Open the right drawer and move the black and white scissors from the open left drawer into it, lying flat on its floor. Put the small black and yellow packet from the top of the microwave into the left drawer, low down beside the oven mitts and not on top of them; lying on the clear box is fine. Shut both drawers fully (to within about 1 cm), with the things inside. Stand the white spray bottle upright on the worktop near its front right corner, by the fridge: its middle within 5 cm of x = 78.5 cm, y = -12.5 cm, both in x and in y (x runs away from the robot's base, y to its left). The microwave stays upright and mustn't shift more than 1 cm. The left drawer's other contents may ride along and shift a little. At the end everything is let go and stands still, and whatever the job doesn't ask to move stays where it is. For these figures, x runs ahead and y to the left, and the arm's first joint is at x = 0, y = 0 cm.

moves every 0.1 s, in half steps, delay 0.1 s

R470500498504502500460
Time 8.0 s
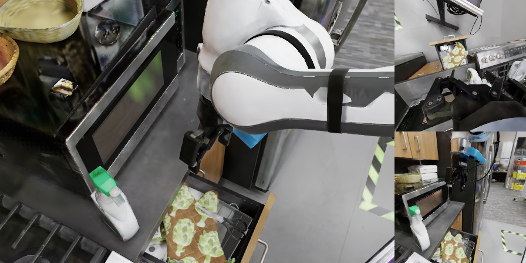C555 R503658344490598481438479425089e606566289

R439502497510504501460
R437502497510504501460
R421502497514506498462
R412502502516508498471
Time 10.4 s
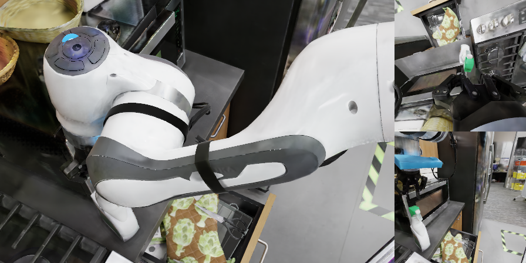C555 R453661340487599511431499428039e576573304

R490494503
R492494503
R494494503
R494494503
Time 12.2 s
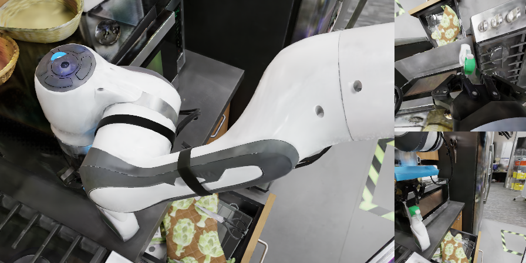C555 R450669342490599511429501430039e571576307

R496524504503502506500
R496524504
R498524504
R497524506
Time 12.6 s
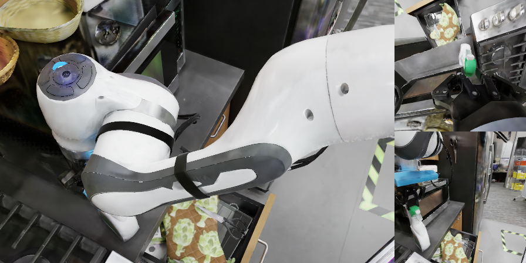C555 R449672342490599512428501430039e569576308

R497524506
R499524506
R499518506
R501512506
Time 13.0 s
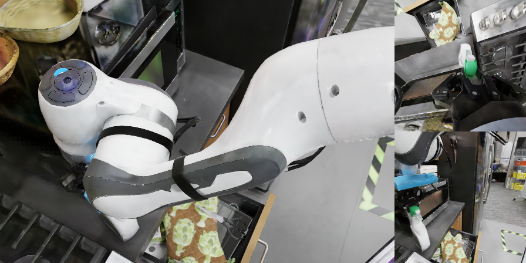C555 R449675342490599512428501430039e568577308

R501506506
R501504506
R501504506
R503504506
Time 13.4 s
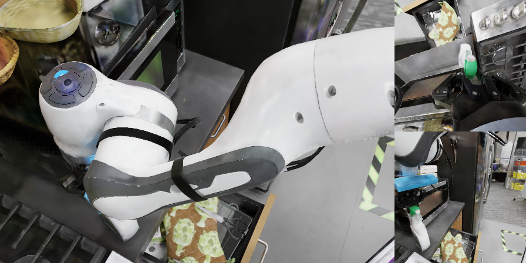C555 R448676342490599511428501430039e568577309

R504504504
R506502501
R506498499
R506494499
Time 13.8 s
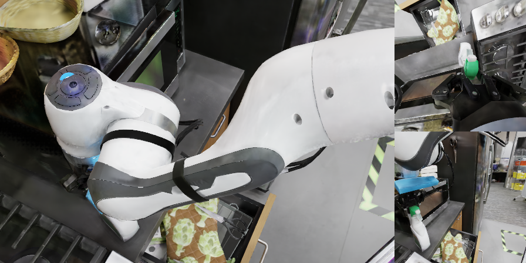C555 R448677343488599512428500430039e568577309

R506492499
R504494500
hold
hold
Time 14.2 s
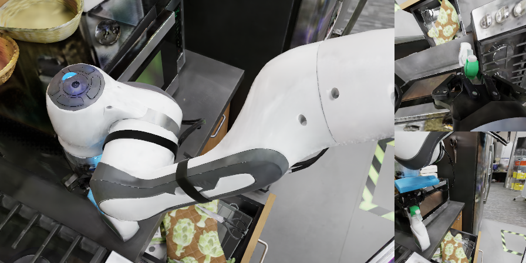C555 R449676343488598513428500430039e569577308

hold
hold
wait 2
R498502500500502500461
R498502500500502500461
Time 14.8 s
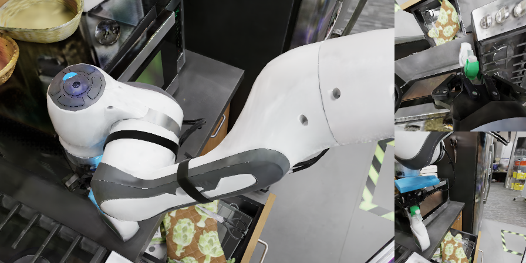C555 R449676343488598513428500430038e569577308

R498502500500502500463
R498502500500500500472
R498502500500500498474
R498502500500500498474
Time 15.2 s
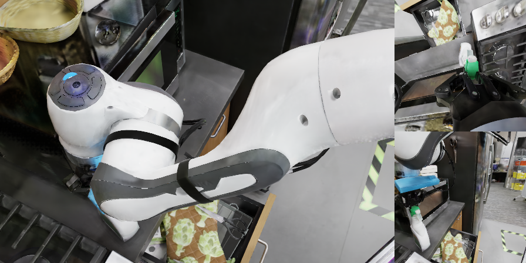C555 R449676343488598513428500431026e569577308

R498502500500500498474
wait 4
R502486500
R508472499
R515450504
R522430512
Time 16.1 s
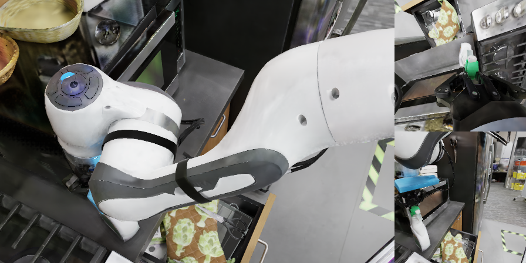C555 R449676343489599513428501431026e569577308

R517430510
R511434509
R504442504499498508490
R504452500499498506490
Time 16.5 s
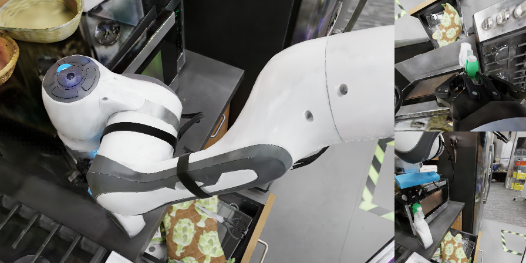C555 R451673344491599513427503432026e570576307

R504456500499496506490
R504460500499496506490
R504472500
R504486500
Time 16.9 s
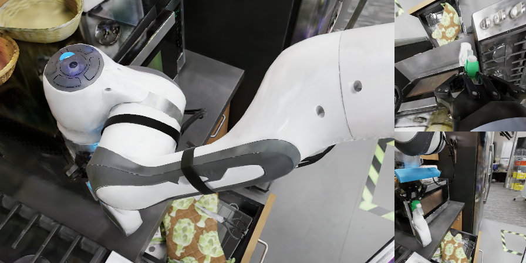C555 R451668344489599513427501432026e572575307

R504500498
R504510496
R502510496
R498506498
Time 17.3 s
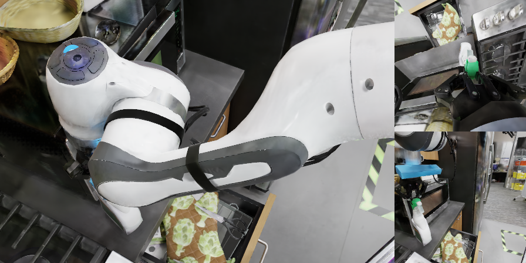C555 R452667344489599512428500431026e573574306

R496502500
R494498503
R494498503
R494498501
R492498501
R494500501
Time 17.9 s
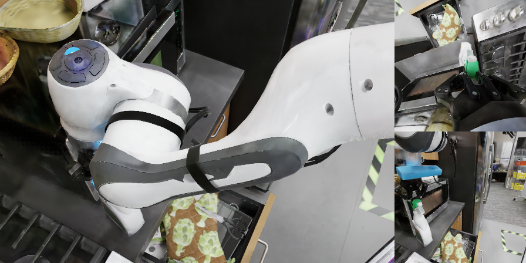C555 R452668344489599512428500431026e573574306

R496500500
hold
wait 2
R511502527500506500490
R525500555500512500490
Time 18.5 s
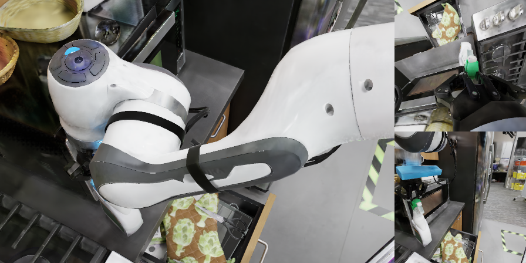C555 R452667344488599512428500431026e573574306

R528500565500514500490
R537500578500518500490
R540500582502520500490
R544500583500520500490
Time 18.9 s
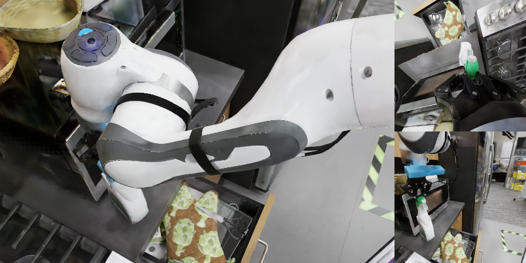C555 R456668354489599513423500436026e574574308

R536500562500516500490
R538498564500518500490
R538498566502518500490
R543498575502520500490
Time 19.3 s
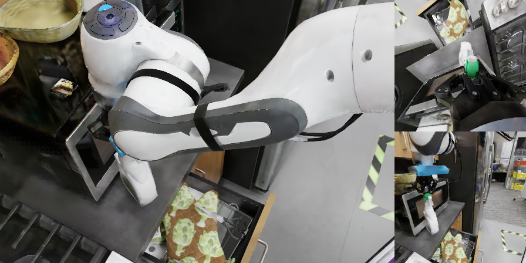C555 R461668365490599513418500443026e575574310

R536498562502518500490
R536496566500520500490
R536496568500520500490
R537496578500522500490
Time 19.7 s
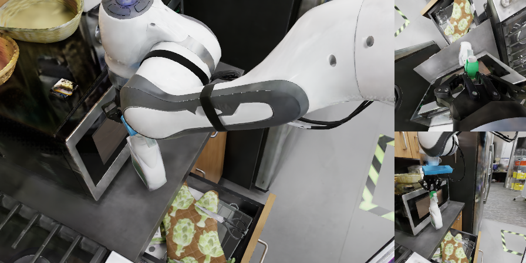C555 R467668376491599515414500449026e576574312

R530496565500520500490
R528498569500520500490
R529500571500522498490
R530502581500524498490
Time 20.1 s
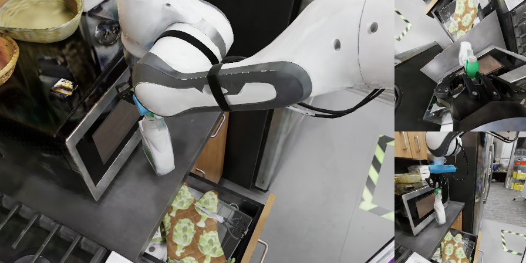C555 R473667386492598516410500456026e577574314

R524504566500520498490
R525504572500520498490
R527504573498522498490
R532502583498524498490
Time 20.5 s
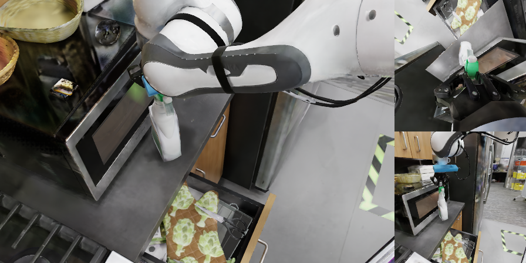C555 R477667397493598517407499464026e577575316

R524502568498520496490
R529504571498522496490
R529504573498522496490
R532504581498524496490
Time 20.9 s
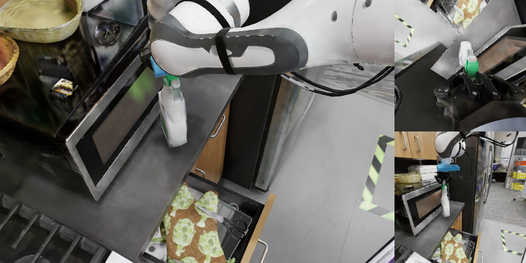C555 R482667408493598517404498472026e576577320

R526504567497522494490
R527504571497522494490
R527504573498522496490
R532504583498524496490
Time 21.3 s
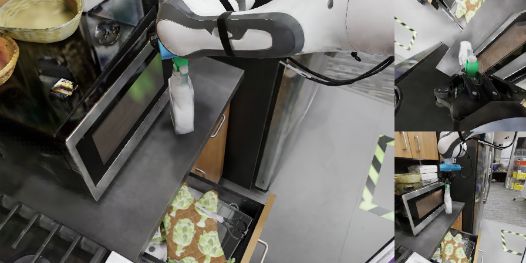C555 R488667419495598518402499480026e575579324

R526504567498522496490
R529504573498522496490
R527504575498524496490
R530504583498524496490
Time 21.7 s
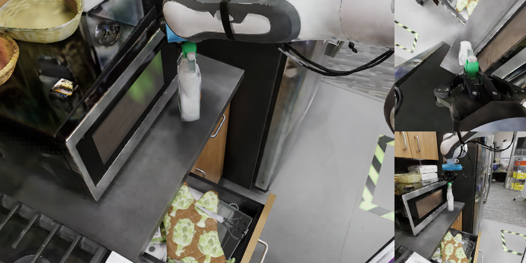C555 R493667429496598518401498489026e574582328

R524504570497520494490
R527506573497522494490
R527506575498522496490
R530506585498524496490
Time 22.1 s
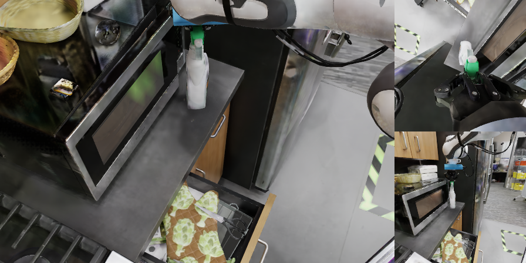C555 R498667440498598518400499497026e573586334

R524506570498522496490
R525506574498522496490
R525506578498524496490
R526506580498524496490
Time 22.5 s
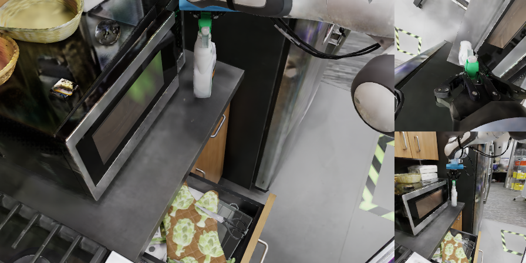C555 R503667451499598518400498506026e572591339

R517506562498518496490
R514518553497516494490
R509528543497514494490
R506532538497514494490
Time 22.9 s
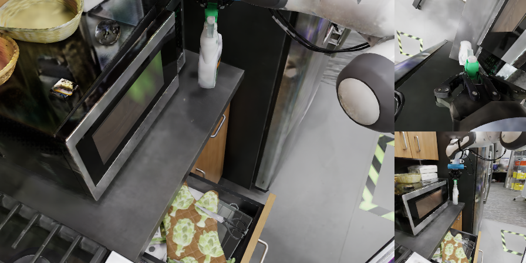C555 R507667460500598517401498513026e571597345

R503528528500512496490
R502528520500510496490
R499526510500508496490
R499524506500508496490
